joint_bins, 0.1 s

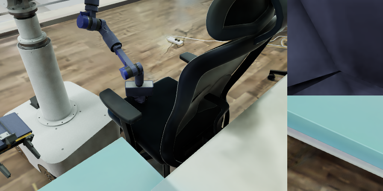R joints -85 69 106 -133 19 28 -10, 428 -425 813, 92 -1 -40, 11 -95 28, 82. L joints 30 116 -86 -53 34 87 -151, 292 272 497, -19 23 -96, 77 63 0, 82. Camera 906 -510 1353, -46 62 -64, 80 60 0

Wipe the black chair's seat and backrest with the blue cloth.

128 128 128 128 128 128 128 255 129 127 128 126 127 127 130 253
